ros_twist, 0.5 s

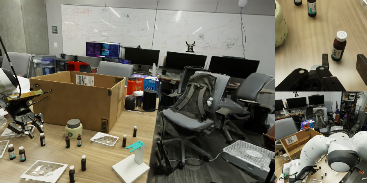R 480 234 51, -16 -78 -60, -98 19 0, 38. Camera 27 -302 449, 95 17 -27, 20 -97 9

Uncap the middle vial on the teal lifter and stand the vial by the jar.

twist: {linear: {x: -0.004, y: -0.033, z: -0.027}, angular: {x: 0.00, y: 0.00, z: 0.00}}
gripper: {position: 0.038}
